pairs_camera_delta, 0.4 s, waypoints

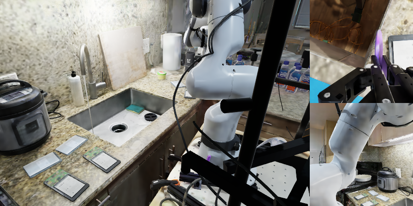R 297 -114 1276, -4 98 17, -97 -8 21, 12. Camera 577, 0 -88 -47

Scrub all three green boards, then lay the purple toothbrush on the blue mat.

position x=+159 y=+3 z=+56 rotation rx=+3.0 ry=-14.3 rz=-5.4 grip=-12
